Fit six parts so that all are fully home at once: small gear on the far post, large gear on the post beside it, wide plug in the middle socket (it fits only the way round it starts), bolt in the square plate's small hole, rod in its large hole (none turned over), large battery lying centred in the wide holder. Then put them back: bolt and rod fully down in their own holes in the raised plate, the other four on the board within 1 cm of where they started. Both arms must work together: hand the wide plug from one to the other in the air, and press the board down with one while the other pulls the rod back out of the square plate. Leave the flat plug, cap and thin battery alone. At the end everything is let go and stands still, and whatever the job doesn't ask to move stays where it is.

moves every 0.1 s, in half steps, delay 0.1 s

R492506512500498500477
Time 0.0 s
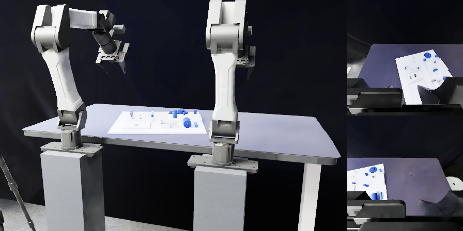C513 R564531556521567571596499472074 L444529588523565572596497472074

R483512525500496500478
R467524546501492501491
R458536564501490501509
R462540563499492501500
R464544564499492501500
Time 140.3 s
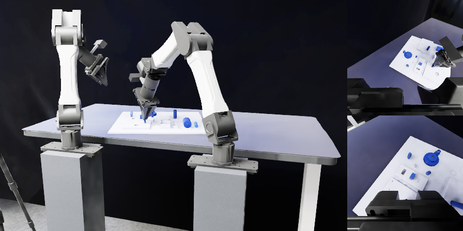C513 R472576578467580551585501553009 L426543605567565536549498413073

R503500497510502507491
R504500496510502507491
R504502496513502506491
R505502494516502509491
R505500494515502508491
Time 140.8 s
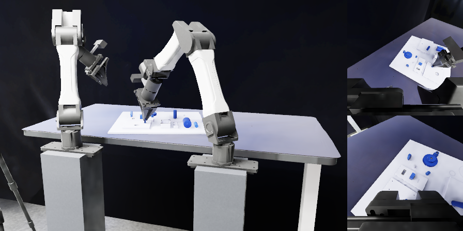C513 R473577578464574556585501553009 L426543605567565536549498413073

R507500495510502507491
R507500495506502503491
R507500495
R504500496
R506500497
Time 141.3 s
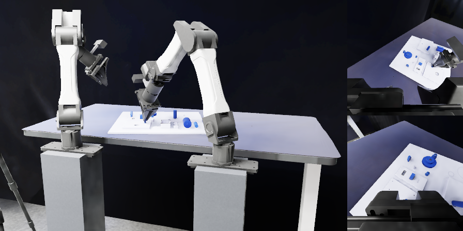C513 R473577578462571559585501553009 L426543605567565536549498413073

R507500495
R507500495
R506500497
R506500497
R507500495
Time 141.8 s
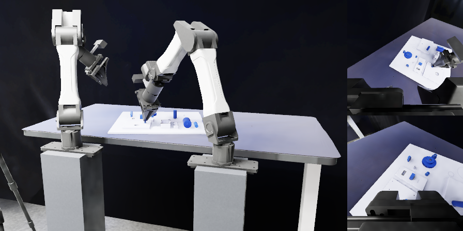C513 R473577578462570560585501553009 L426543605567565536549498413073

R504498498
R501496501
R501496501
R501496501
R501496501500500500523
R503496503500500500523
R501496501500500500521
hold
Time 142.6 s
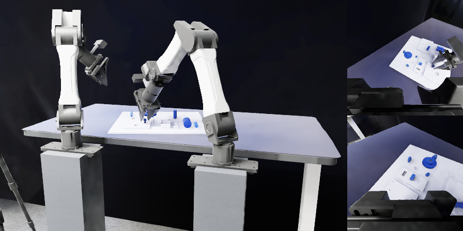C513 R472577578461570560584501554032 L426543605567565536549498413073

hold
R506498500
R506486500
R504474498
R503442497
R503414497
R529396504501508499500
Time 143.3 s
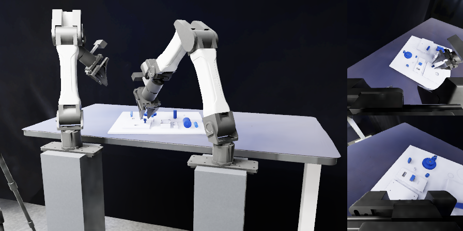C513 R472573578461571559584501554032 L426543605567565536549498413073

R552390511501514499500
R579424517499520499500
R602464522496524496500
R604498519493524496500
R601508516491524495500
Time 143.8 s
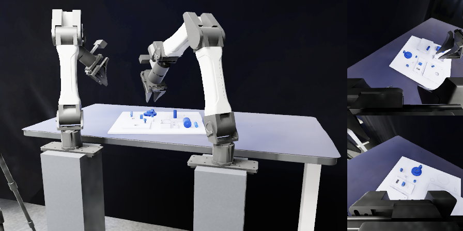C513 R483558585466568565589501545032 L426543605567565536549498413073

R594504515494524497500
R586502513496522496500
R578504512497520497500
R568506508497518497500
R560508505496516499500
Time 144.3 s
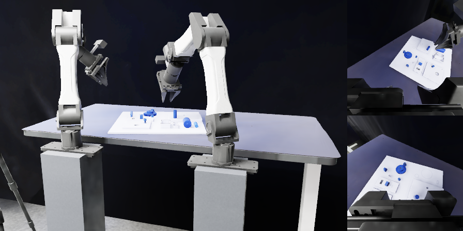C513 R498559590475569568594501533032 L426543605567565536549498413073

R548510500496512499500
R537518498496510499500
R527526494496506499500
R519530493497506497500
R519534493497506497500
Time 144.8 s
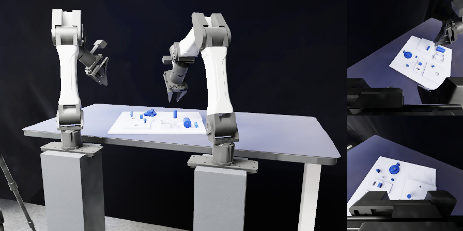C513 R503560591478570568596501529032 L426543605567565536549498413073

R518530498
R518530500
R518532500
R517532499
R515530498
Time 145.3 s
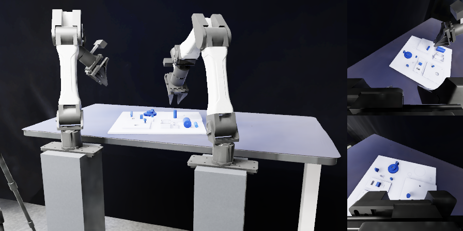C513 R504562591479569569596501529032 L426543605567565536549498413073

R513528498
R514526496
R514528496496504499500
R512526495494504497500
R508518497
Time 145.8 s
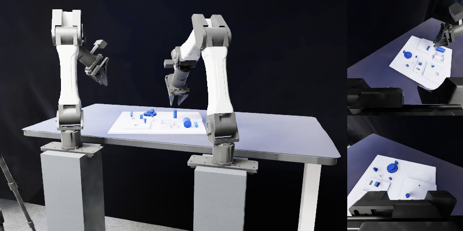C513 R505565591480570568596501528032 L426543605567565536549498413073

R504506498
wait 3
R499506504
R496512510
R495520517
R493526523
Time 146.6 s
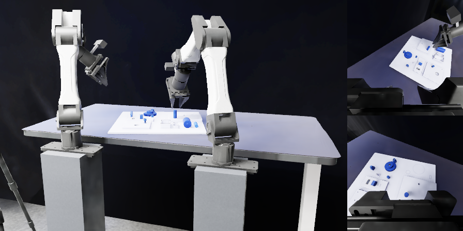C513 R505567592481571568596500527032 L426543605567565536549498413073

R494516522
R494504524
R493494526509500502500
R493490529509500502500
R493494526509500502500
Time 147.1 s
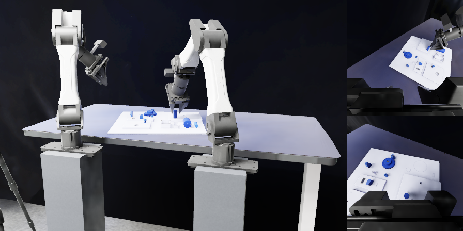C513 R505573593481573566596500527032 L426543605567565536549498413073

R494500522506500503500
R494500522506500503500
R495502520
R497498516
R496494513
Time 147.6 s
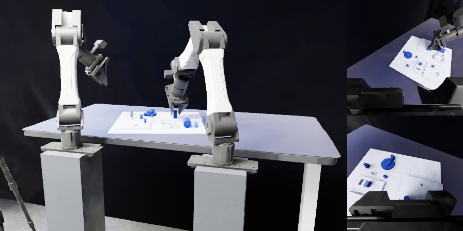C513 R505575594481572567596500527032 L426543605567565536549498413073

R496492513
R498492511
R496492510
R496494510
R496494507
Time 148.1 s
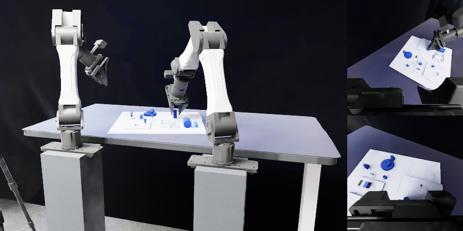C513 R505575595481571567596500527032 L426543605567565536549498413073

R496494507
R497492506
R497492506
R500496503
hold
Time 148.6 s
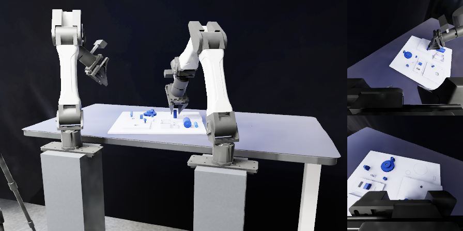C513 R505574596481570568596501527032 L426543605567565536549498413073

hold
hold
R501502499500500500481
R501502499500500500481
R500502497500500500492
hold
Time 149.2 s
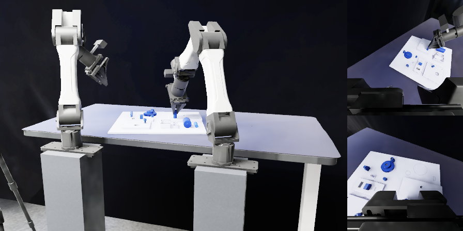C513 R505574596481570568596501526014 L426543605567565536549498413073

hold
hold
R499502499500500500486
R500502497499500499486
R500502497499500499487
R499502499500500500487
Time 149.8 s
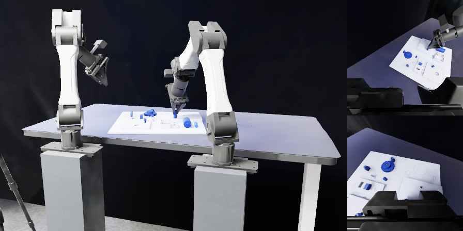C513 R504574596481570568596501526013 L426543605567565536549498413073

R499502499500500500487
R497496500
R494490500
R496482502
R494476503
R496466502
R494458503
R496434502
R494412500
R472410483500492500490
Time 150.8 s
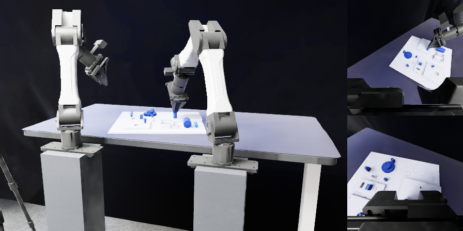C513 R504570596481572567596501526013 L426543605567565536549498413073

R449414464501486499490
R441426449499482499490
R425448437497478497490
R423462436494476497490
R424468435494476497490
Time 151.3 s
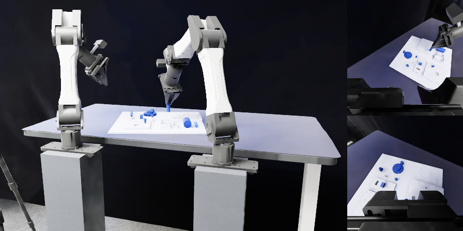C513 R494562590476573564594500535013 L426543605567565536549498413073

R451470450496482499490
R451468450497482497490
R446468446497480497490
R433468437497476497490
R446468449499480499490
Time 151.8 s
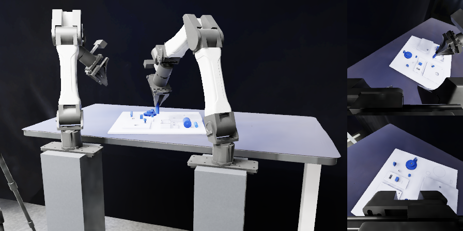C513 R483563582470576558589500545013 L426543605567565536549498413073

R444466449499480499490
R444466449499480499490
R441466446499480499490
R442474451499480499490
R448484456500482500490
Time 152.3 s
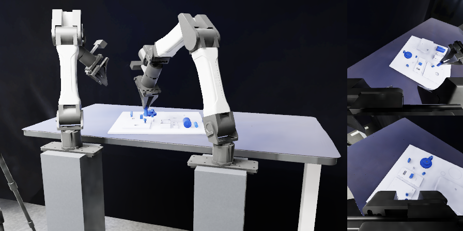C513 R471563572465578552583500556013 L426543605567565536549498413073

R462492468500486500490
R476494479500490500490
R485504484500494500490
R489510488
R491516489
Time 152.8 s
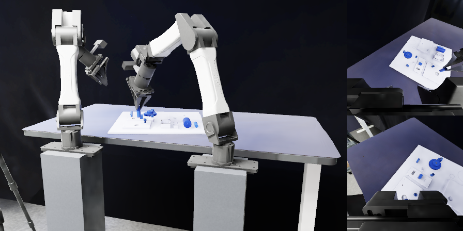C513 R466564569463578550581500559013 L426543605567565536549498413073

R491518489
R491520489
R490520491
R492524490
R491520492
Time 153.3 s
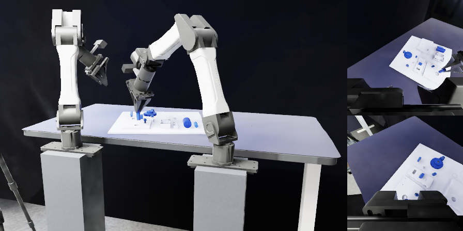C513 R466567569462578550580500560013 L426543605567565536549498413073

R491516492
R491512492
R492508490
R495508490
R495508490
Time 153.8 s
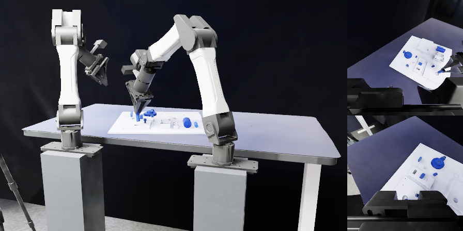C513 R466568569462577551580500560013 L426543605567565536549498413073

R495508490
R498506493
R501506496
R501504499
hold
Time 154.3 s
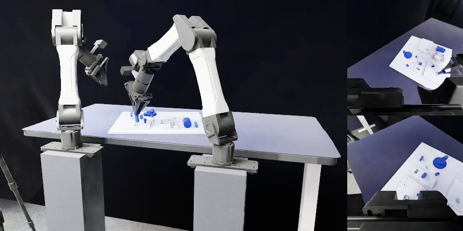C513 R465568568462578550580500561013 L426543605567565536549498413073

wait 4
R501502501
R502506504
R503508506
R502510507
R500510506
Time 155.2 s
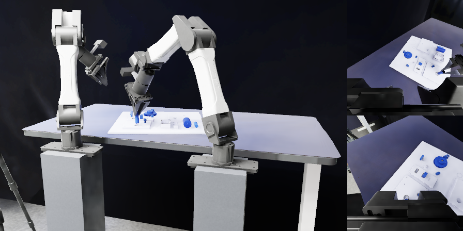C513 R465570567462579549580500561013 L426543605567565536549498413073

R497508506
R496508504
R496508504
R496506504
R497502506
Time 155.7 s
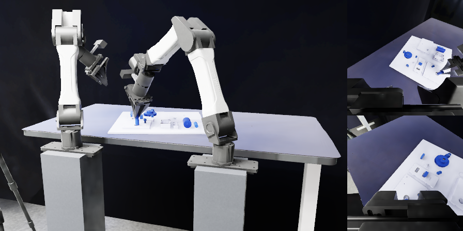C513 R465572568462579549580500561013 L426543605567565536549498413073

R497502506
R499502507
R498502509
R496502510
R495502509
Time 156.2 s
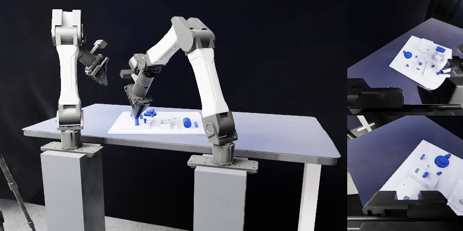C513 R465572568462578549580500561013 L426543605567565536549498413073

R493502507
R495502506
R496502507
R499500504
R497494503
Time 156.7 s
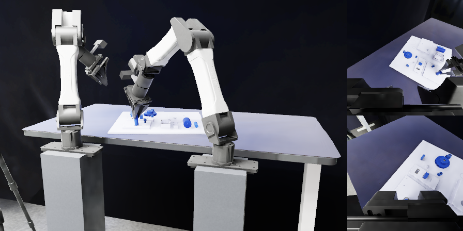C513 R464573569462578549580500561013 L426543605567565536549498413073

R497490503
R497488503
R497488503
R497490503
R499494501
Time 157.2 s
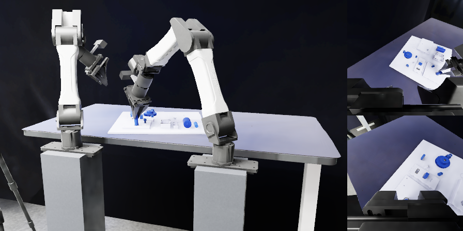C513 R464572569462579549580500561013 L426543605567565536549498413073

R499496501
hold
hold
hold
hold
hold
R497498500
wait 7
R500498500503500503490
R501500499504500504490
R501500499506500505490
R501500496507500507490
R501494496509500508490
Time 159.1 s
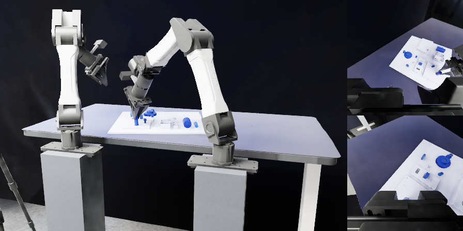C513 R464574569462578550579500561013 L426543605567565536549498413073

R501492496509500508490
R503492497509500508490
R503494494509500508490
R503496494510500509490
R503496494510500509490
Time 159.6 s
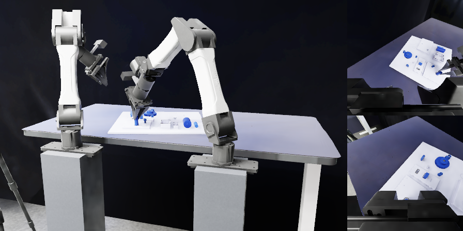C513 R464574568459574553579500561013 L426543605567565536549498413073

R503498494509500508490
R503498494506500505490
R501498496
R503498497
R503498497
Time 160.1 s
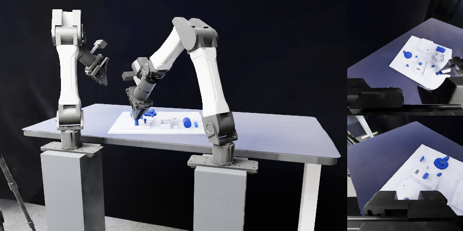C513 R465574568457572555579500561013 L426543605567565536549498413073

R503498497
R501498496
R501498496
R501498496
hold
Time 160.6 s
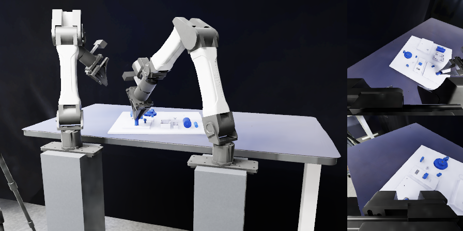C513 R465574568457570556579500561013 L426543605567565536549498413073

hold
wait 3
R501498499499500501523
R501498499500500500523
R501500499500500500522
hold
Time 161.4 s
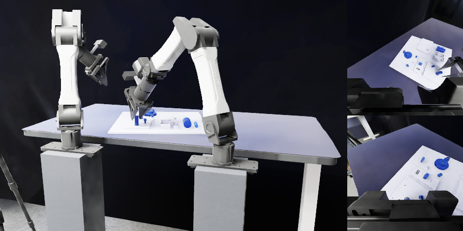C513 R464573568455570556579501562036 L426543605567565536549498413073

R506504503
R504504501
R503504503
R504488504
R504472504
R510438504497504497500
R515402508497508497500
R540406512491516498514
